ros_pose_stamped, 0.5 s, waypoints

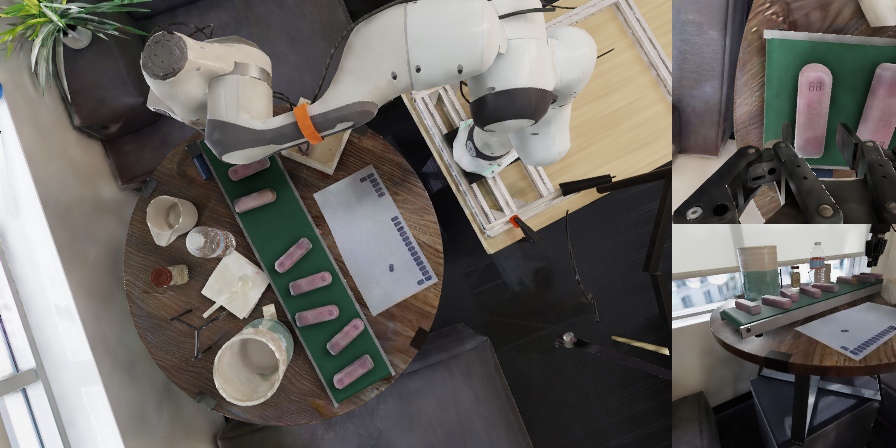R 610 -247 102, 3 0 -100, -10 100 -1, 39. Camera 510 96 963, -3 -7 -100, -89 45 0
pose: {position: {x: 0.6105, y: -0.2473, z: 0.1019}, orientation: {x: -0.049, y: 0.999, z: -0.003, w: 0.015}}
gripper: {position: 0.0387}

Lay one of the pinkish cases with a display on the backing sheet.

pose: {position: {x: 0.6079, y: -0.2462, z: 0.1010}, orientation: {x: -0.031, y: 1.000, z: 0.001, w: -0.002}}
gripper: {position: 0.0379}
